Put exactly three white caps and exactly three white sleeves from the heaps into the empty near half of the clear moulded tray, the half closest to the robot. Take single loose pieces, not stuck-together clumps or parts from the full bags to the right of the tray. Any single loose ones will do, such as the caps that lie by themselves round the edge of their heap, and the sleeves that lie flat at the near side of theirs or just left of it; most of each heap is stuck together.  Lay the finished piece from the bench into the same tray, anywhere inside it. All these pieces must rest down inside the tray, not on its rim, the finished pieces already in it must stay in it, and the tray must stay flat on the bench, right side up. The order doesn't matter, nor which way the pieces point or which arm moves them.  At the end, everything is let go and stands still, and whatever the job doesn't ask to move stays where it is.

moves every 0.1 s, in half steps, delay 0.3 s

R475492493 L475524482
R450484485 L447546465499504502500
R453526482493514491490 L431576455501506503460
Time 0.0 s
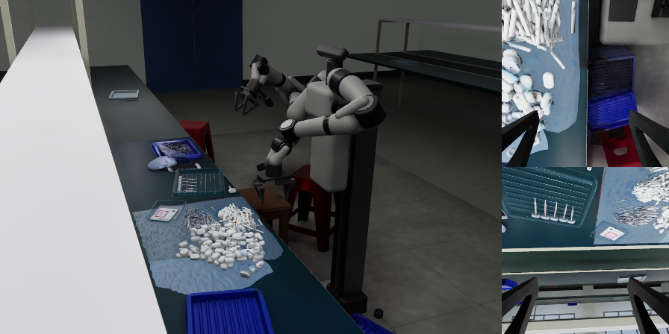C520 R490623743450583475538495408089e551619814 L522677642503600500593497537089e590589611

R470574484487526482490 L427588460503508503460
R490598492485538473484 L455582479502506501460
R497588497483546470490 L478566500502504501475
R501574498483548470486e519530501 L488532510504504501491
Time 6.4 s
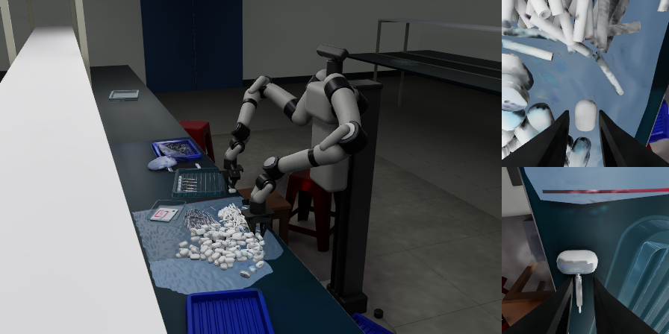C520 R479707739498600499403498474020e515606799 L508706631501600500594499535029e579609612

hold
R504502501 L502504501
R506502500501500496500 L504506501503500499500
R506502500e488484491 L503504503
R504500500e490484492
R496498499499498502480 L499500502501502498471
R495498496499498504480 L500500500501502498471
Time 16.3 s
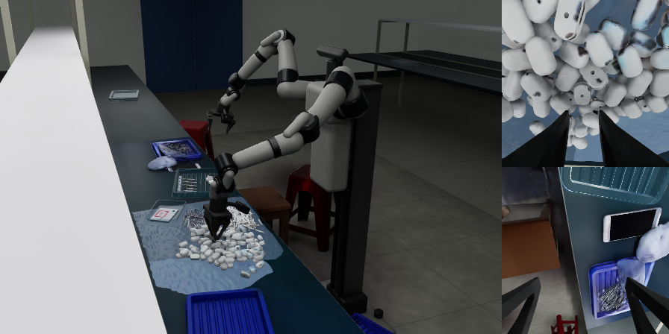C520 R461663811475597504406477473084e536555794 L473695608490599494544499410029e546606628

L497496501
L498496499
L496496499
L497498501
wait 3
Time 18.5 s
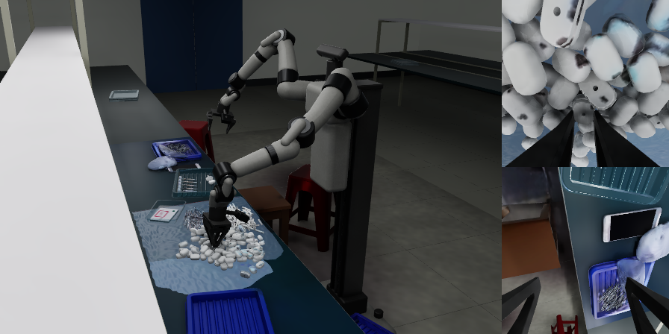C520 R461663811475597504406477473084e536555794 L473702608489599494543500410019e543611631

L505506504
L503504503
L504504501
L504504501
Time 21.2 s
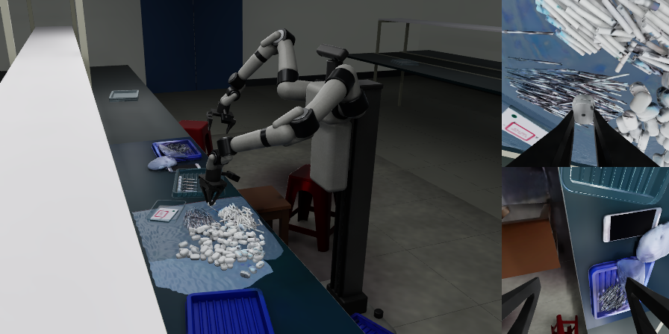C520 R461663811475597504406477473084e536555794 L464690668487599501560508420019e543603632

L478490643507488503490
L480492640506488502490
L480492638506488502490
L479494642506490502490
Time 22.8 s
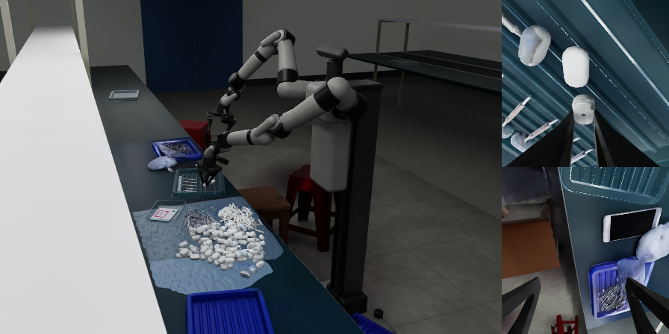C520 R461663811475597504406477473084e536555794 L452705747482598509576520438019e528621690

L495496490
L495496492
L496496494
L498496499
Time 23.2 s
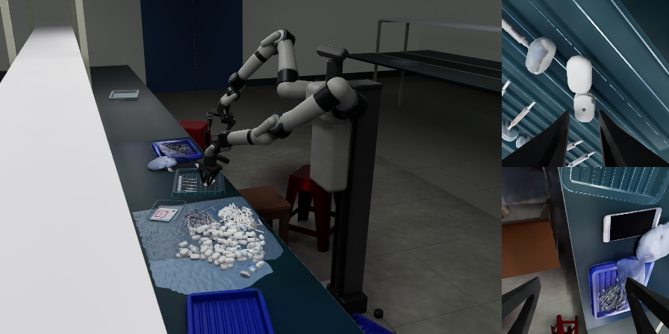C520 R461663811475597504406477473084e536555794 L453704748482598510575520437028e528621690

hold
hold
hold
hold
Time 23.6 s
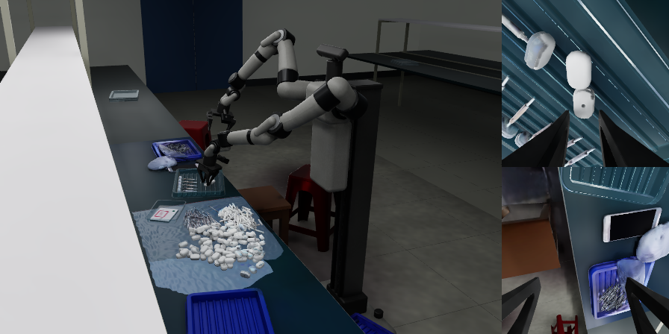C520 R461663811475597504406477473084e536555794 L452704747482598509575520437028e528621689

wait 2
L500466494
L500434487501498498500
L498428437498496499500
L503442390496496499500
L507478349493492495500
L504498335494490493500
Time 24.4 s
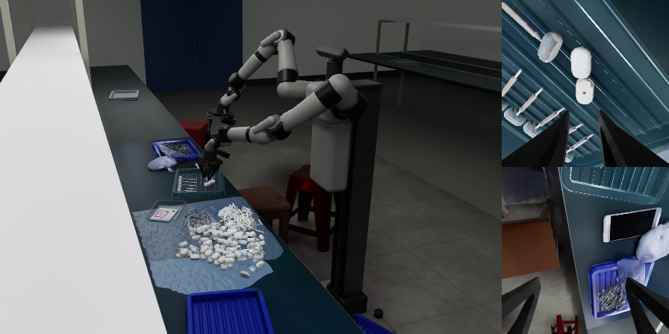C520 R461663811475597504406477473084e536555794 L453695747483598510576520438028e528620682

L506502346496490494500
L509498356498492495500
L510500360498492495500
L510500360496492494500
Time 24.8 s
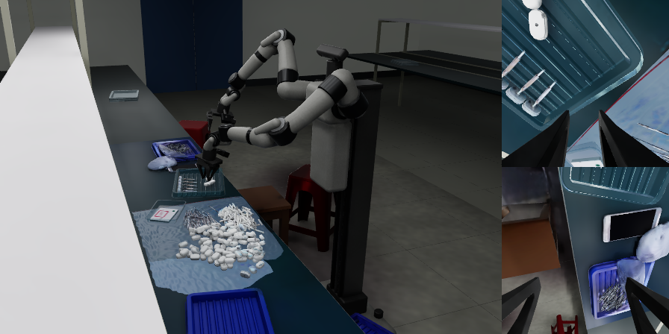C520 R461663811475597504406477473084e536555794 L456690721486599508579516441028e530618659

L509500356496492494500
L511498361498492493500
L511498363498492493500
L511500363498492495500
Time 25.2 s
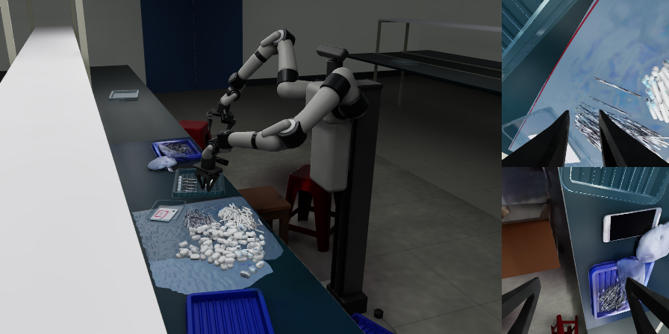C520 R461663811475597504406477473084e536555794 L458690693490599505583511445028e537615642

L511500361496492494500
L512500359496492494500
L511498361498492495500
L513498364498492495500
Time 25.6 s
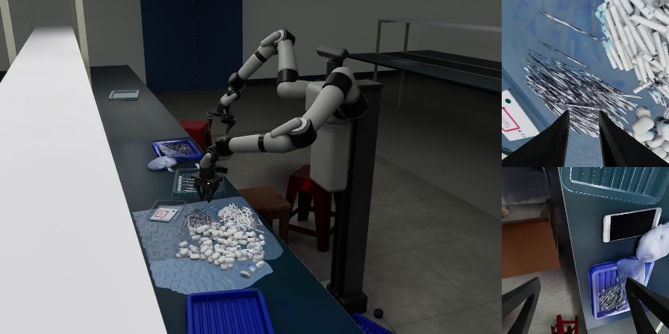C520 R461663811475597504406477473084e536555794 L461690667495600503585506448028e544611632

L513502364498494495500
L514502366498494495500
L513508375497494497500
L515514386
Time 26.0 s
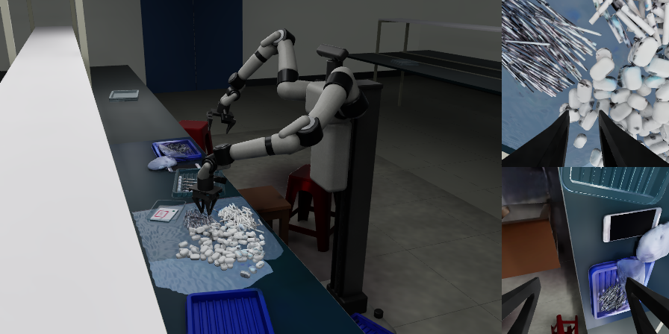C520 R461663811475597504406477473084e536555794 L463689639499600502588502453028e547608627

L509530437
L502544484
L496536516504504500500
L497518520
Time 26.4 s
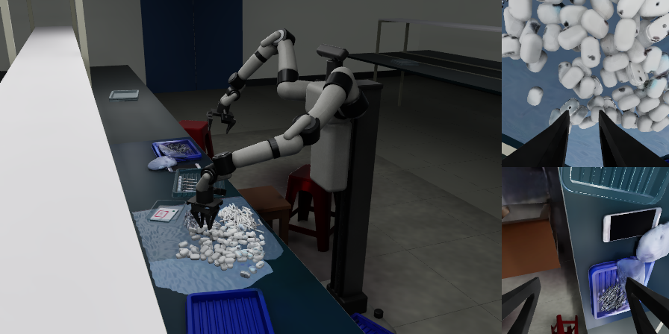C520 R461663811475597504406477473084e536555794 L466689611501600498591499458028e546608628

L498506510
L499504504
hold
L499502504
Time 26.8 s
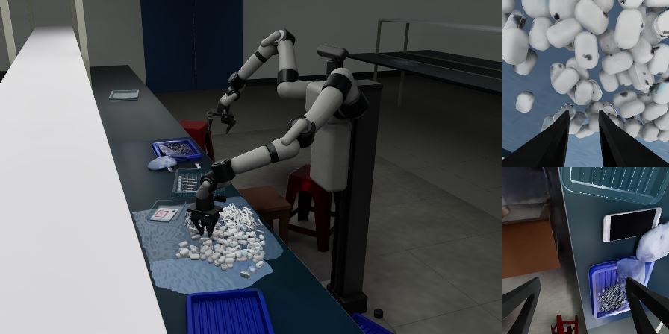C520 R461663811475597504406477473084e536555794 L466694611501600499590498456028e543610631

hold
L502516501
L503530499
L506540500
L505544508
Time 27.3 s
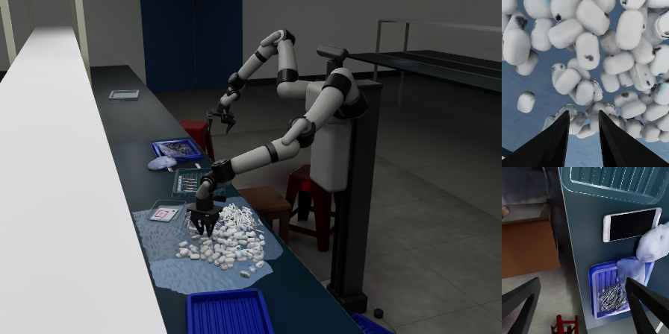C520 R461663811475597504406477473084e536555794 L465694611501600499590499456028e543611631

L502534511
L502526511
L501518509
L502512505
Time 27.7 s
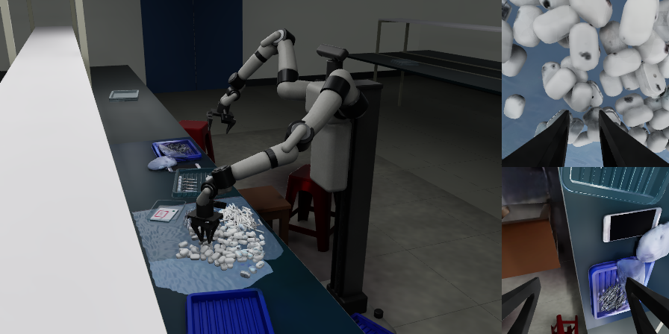C520 R461663811475597504406477473084e536555794 L466700610500600499590499457028e541615632

L502508505
L502504505
L502504505501500498471
L501502503501500498472
